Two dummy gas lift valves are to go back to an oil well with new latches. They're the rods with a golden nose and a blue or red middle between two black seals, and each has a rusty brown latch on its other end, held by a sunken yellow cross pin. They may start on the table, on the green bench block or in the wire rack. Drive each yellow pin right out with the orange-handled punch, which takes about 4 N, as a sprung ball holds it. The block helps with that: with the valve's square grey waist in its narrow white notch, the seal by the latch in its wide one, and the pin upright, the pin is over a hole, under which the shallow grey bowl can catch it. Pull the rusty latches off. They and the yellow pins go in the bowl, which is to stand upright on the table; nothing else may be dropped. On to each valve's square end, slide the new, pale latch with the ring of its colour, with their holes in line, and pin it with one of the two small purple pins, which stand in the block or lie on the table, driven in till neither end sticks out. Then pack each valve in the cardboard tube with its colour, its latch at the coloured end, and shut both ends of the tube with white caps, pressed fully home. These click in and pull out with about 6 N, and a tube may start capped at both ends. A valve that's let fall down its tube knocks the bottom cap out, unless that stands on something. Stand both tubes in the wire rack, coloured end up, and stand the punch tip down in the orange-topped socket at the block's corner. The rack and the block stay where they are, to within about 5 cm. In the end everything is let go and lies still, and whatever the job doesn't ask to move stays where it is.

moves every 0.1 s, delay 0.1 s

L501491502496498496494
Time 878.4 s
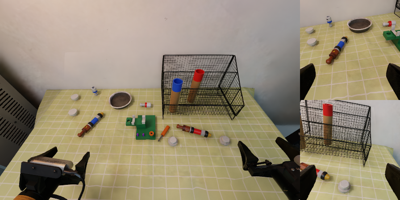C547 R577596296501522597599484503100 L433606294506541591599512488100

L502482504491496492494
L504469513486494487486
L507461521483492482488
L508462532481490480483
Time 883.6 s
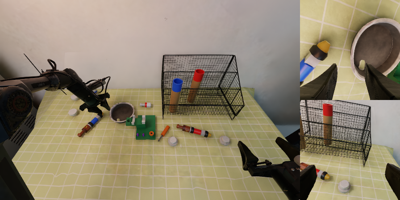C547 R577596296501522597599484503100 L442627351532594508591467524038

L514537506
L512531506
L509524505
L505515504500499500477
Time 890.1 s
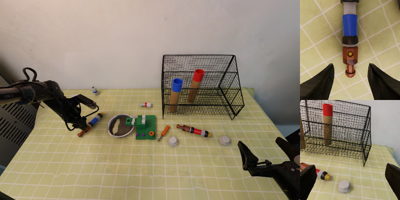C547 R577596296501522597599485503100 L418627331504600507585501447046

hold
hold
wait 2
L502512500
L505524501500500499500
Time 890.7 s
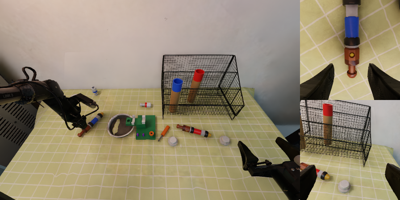C547 R577596296501522597599485503100 L417626332503600508585502447046

L505532501
L505536498
L506531498497500498500
L506525498
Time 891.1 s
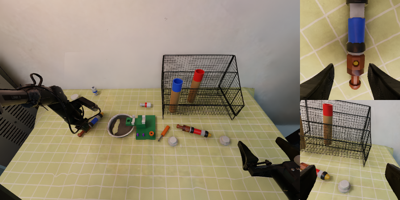C547 R577596296501522597599485503100 L417634333503600510586503449046

L506517497498501499488
L506511496498501499488
L506508495498501499493
L505508495
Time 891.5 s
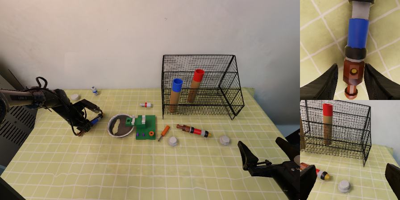C547 R577596296501522597599485503100 L417637334503600509586503449035

L505508495
L504508495
L504506495498501499466
L503504497499500499466
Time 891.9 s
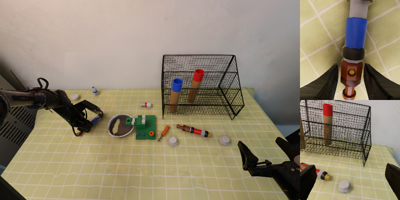C547 R577596296501522597599485503100 L418638333503600509586502449031

L502502498499500499474
L502502498499500499474
L501502498499500499474
L501502498
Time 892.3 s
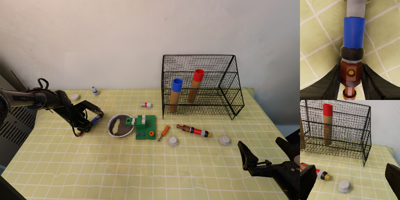C547 R577596296501522597599485503100 L418638333504600509586501448027

L500501498
L500501498
L500501498
hold
L503487500499502500490
L507473501499504500490
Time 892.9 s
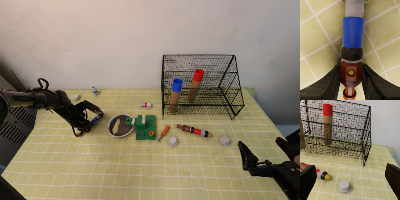C547 R577596296501522597599485503100 L419638333504600508586501448027

L529466509500517500490
L548460519502529501490
L563452526506539502490
L569446526509542502490
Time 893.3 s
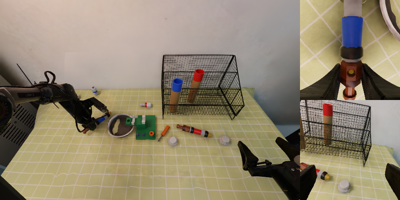C547 R577596296501522597599485503100 L430632334507600503574497432027

L572447518509543502490
L574450511508544502490
L568464502504540502490
L560477496502537503490
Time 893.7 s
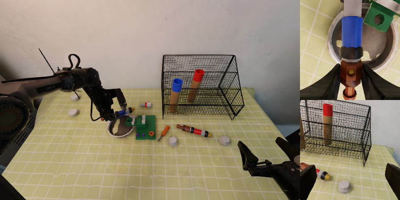C547 R577596296501522597599485503100 L454620338509600504533501406027

L542491494499527503490
L528498495499520504490
L513496499500510503490
L504492504502505501490
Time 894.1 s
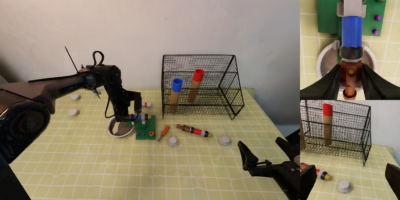C547 R577596296501522597599485503100 L469620335507600498503497400027

L500489506503502500490
L499489506503501500490
L499489505503501500490
L499489505503500500490
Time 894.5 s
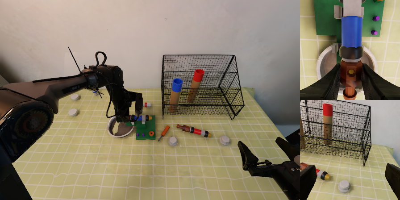C547 R577596296501522597599485503100 L470620335507600497501497400027

L499490505503500500490
L499492504
L499493503
L500495501
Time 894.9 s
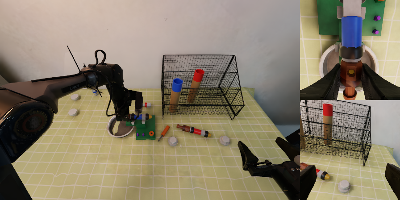C547 R577596296501522597599485503100 L470619336506600498500498400027

L500497501
hold
hold
hold
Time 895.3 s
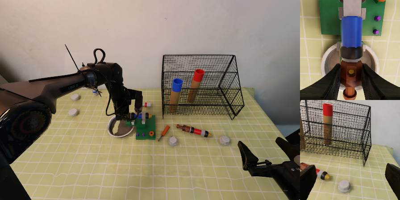C547 R577596296501522597599485503100 L470618336507600499500499400027

L499505501
L498510502501499499490
L499514502
L499516501
L501516501
L501517500
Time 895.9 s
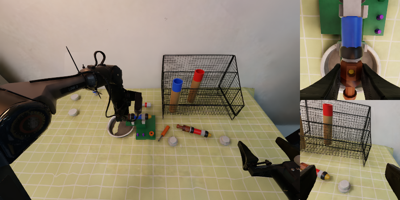C547 R577596296501522597599485503100 L469620336507600501501501400027

L501515499
L501513498
L501511498
L501510498
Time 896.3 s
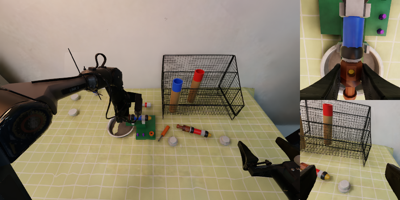C547 R577596296501522597599485503100 L469621337507600502501501400027

L501509498
L501509498
L501508498
L501505499
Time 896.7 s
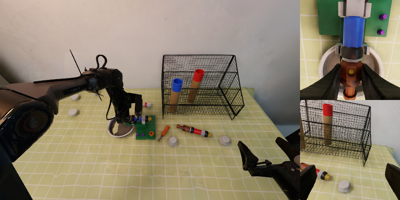C547 R577596296501522597599485503100 L469623336507600501501501400027

L500502499
hold
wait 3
R497500501493497494494 L500500500500500500514
R494500502486493488494 L500500500500500500513
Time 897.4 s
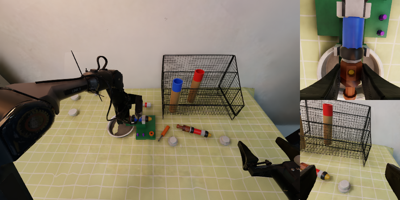C547 R577596296501523597599484503098 L469624336507600500501500400027

R487498505478486479488 L498484500500499500510
R483496508473481472490 L495468499
R477494512474475468486 L493451493508490498506
R472493516475471467491 L491439486515482496506
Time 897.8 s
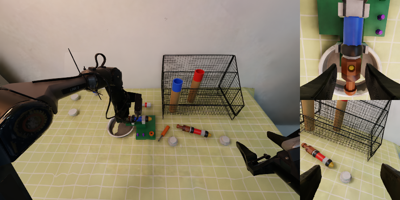C547 R572594297493546588592469524083 L469620336508600501502501400040

R465494519478467468487 L486440476521473492511
R460495521481464469491 L483446471524468489509
R452498522483462472487 L481455466525466484512
R448501523484461473490 L481461464525466481508
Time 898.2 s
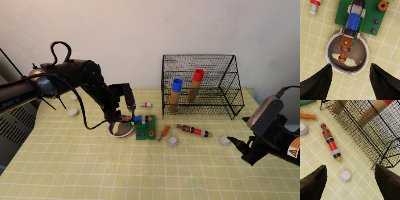C547 R561591304484570570561451563066 L464601327513596525532520407054

R444506522486459474486 L481469463524468477512
R441510521487458475491 L481474463524470474509
R438517520488457476487 L481482464523473471507
R436522519488457476490 L482487465523475469500
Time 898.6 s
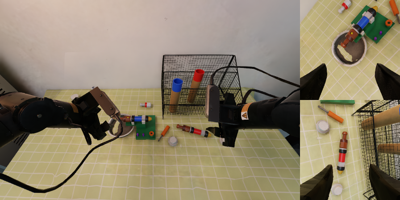C547 R542593313480586548510453588049 L457592314521581555568528432068

R439530518488457477490 L486492471520480470500
R441537518488456478495 L489495476518483471500
R452548520486457479500 L492497484514489478500
R460554522485458479500 L495497489511491482500
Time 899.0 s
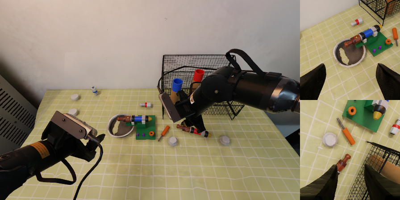C547 R522603322484595527457469585038 L452591303529559575588515455070

R479554523485465483500 L498495495507495489500
R494551523485471486500 L500494499504497494500
R505538517488480490500 L501493501503499498500
R510527514491487493500 L501494501503500499500
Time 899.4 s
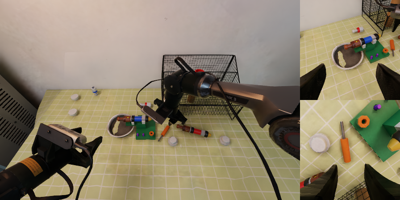C547 R514621331495600508424491565038 L451591301531551580592506461070

R508514506494493496500 L501494502503500499500
R505506501496496498500 L501494502503500499500
R503502498497498499500 L500496501
R502501497 L500497500
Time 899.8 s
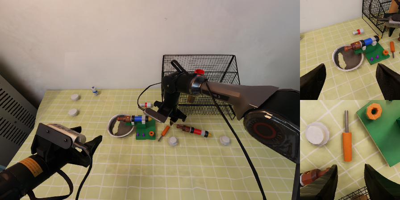C547 R516625334499600502419498558038 L451590301531550581592506461070

R502501497
R502501497
R502501498
R502501499
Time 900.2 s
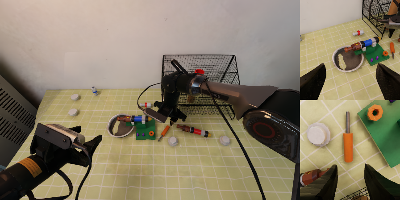C547 R516626333499600501418499558038 L451590301531549581592506461070

hold
hold
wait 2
R499513499
R499527498500500499500
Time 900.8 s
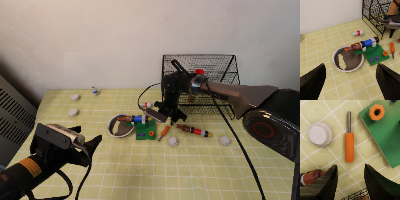C547 R516626333499600500418499558038 L451590301531549581592506461070

R499535499
R498537500
R498529501
R498521501
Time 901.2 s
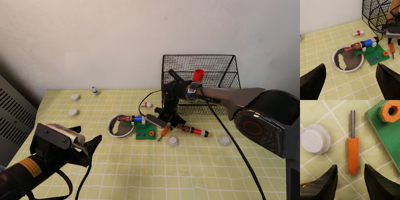C547 R517636332501600498419502558038 L451590301531549581592506461070

R499512501502500500486
R499506501502500500486
R499503501501500500493
R499503501
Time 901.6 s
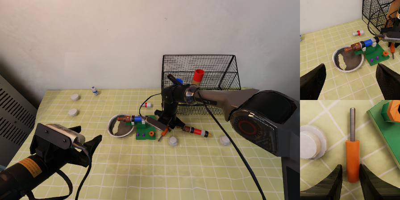C547 R517639332500600499419501558024 L451590301531549581592506461070

R499502501
hold
R499501500501500500476
R500501499501500500476
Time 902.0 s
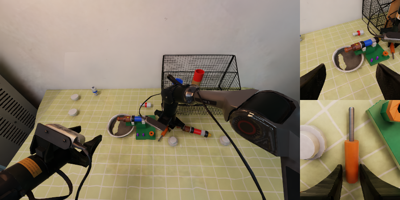C547 R516640333500600499419501558020 L451590301531549581592506461070

R500501499500500500484
R500501499500500500484
R500501499500500499484
hold
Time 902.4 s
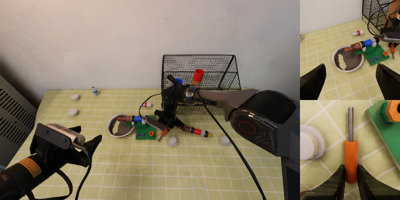C547 R516640333500600500419500558016 L451590301531549581592506461070

hold
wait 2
R499487498
R499473498500501501490
R490465479502506503490
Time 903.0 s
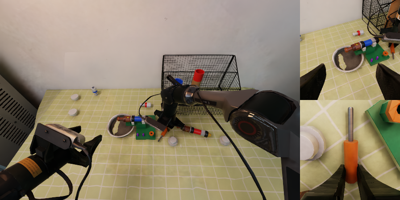C547 R516639332501600500419501558016 L451590301531549581592506461070

R481458463504511506490
R479474448502514505490
R481493443500515502490
R488506451499514500490
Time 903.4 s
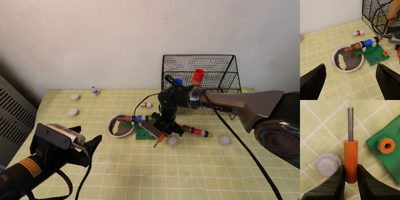C547 R512631319499600501425499566017 L451590301531549581592506461070

R494509460499513499490
R497511476500510500490
R499513488501507501490
R499512498502504502490
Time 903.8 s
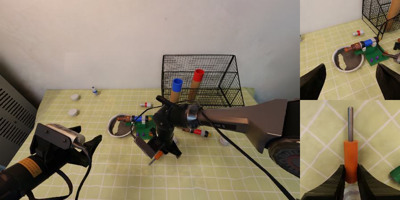C547 R509636304502600497434503575017 L451590301531549581592506461070

R498512503502502502490
R498507504
R499503504
R499500504
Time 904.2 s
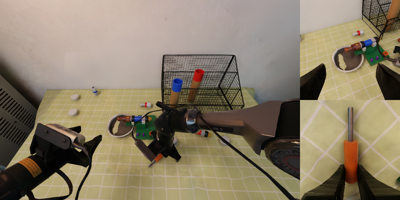C547 R510640303501600498436502576017 L451590301531549581592506461070

R499500504
R499500504
R499500504
R499500504
R499500503
R499500503
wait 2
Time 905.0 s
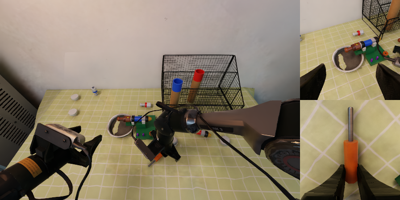C547 R509640304500600499436501577017 L451590301531549581592506461070

hold
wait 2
R501500500500500499514
R501500500500500499513
R501485499500501500510
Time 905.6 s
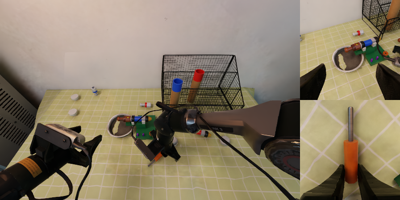C547 R509640304501600500435501576023 L451590301531549581592506461070

R499469498
R500465498498512501500
R501467498497523502500
R502479497494537502500
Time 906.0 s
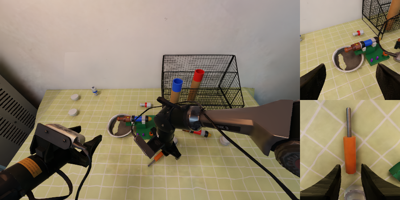C547 R509634304501600500440501580028 L451590301531549581592506461070

R502487495492546502500
R500491494491551502500
R499491493490553502500
R498491494490553501500
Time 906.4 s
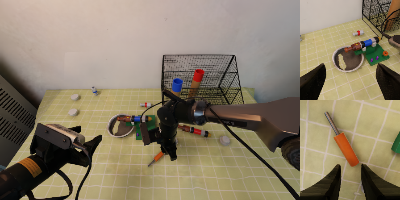C547 R511632304499600493484506599028 L451590301531549581592506461070

R498491494490552501500
R498491494489552500505
R497491494489552500505
R498491494488552499500
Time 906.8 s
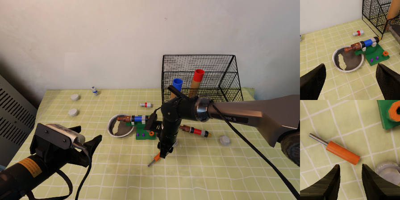C547 R510631303494599486541515590031 L451590301531549581592506461070

R497491494487552499500
R498491494487552498500
R498491494486552497500
R498491495485551497500
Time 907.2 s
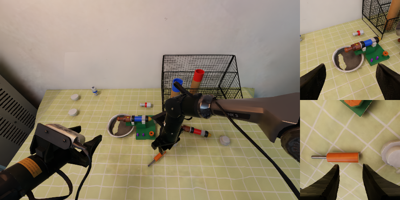C547 R510631304487597481584521550033 L451590301531549581592506461070

R498491495485551497500
R497490496484551496500
R497490496483551496500
R497490496483550496500
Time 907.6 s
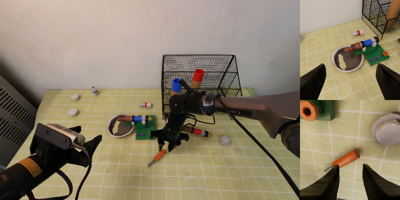C547 R509630304480595477598519493033 L451590301531549581592506461070

R497490497483550496500
R497490496484545496500
R497490496485540496500
R497490496488530498500
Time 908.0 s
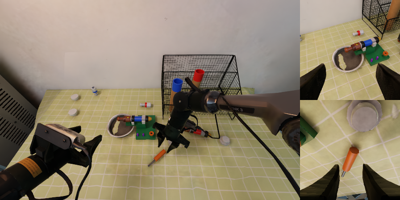C547 R509629305472593475581508442033 L451590301531549581592506461070

R498491496490522499500
R499492495493513500500
R499492494495506501500
R499493494497502501500
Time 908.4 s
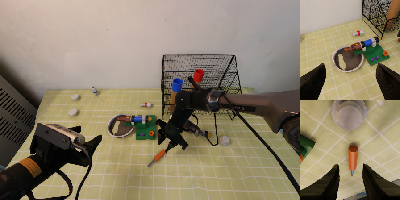C547 R508628306468591475565501424033 L451590301531549581592506461070

R498493494
R498493494
R498493494
R498494495
